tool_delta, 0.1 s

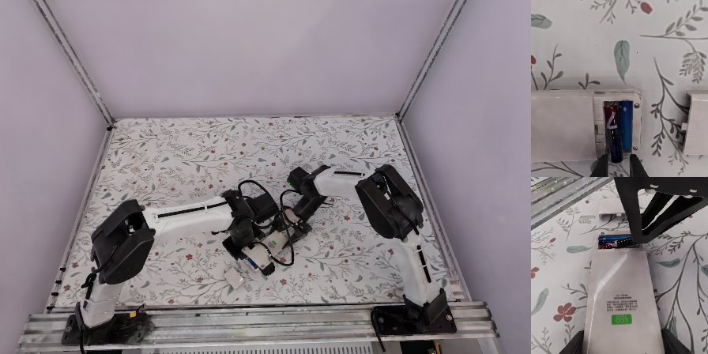R 47 869 352, -62 56 -55, -66 0 75, 54. L -45 853 300, 9 99 -11, -75 0 -67, 15. Camera 889, 1 83 55, 100 -1 0

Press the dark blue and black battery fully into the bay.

R500501500500500499459 L501496491504502501499
